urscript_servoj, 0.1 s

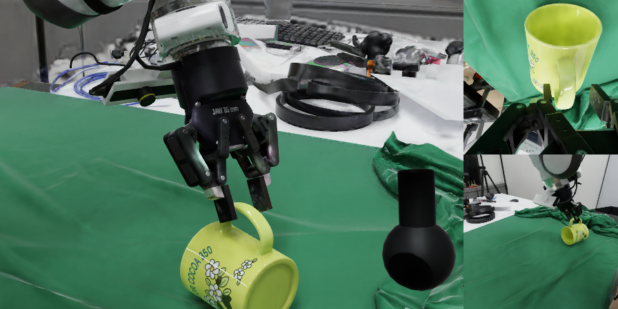R joints 34 24 -39 -133 -17 134 119, 437 -137 115, -30 -42 -86, 92 -38 -13, 46. Camera -152 -398 459, 83 39 -40, 42 -91 0
servoj([0.5942, 0.4199, -0.6827, -2.3167, -0.2949, 2.3332, 2.0856])
rq_move(122)

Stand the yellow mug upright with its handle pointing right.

servoj([0.5932, 0.4143, -0.6821, -2.3245, -0.2937, 2.3374, 2.0830])
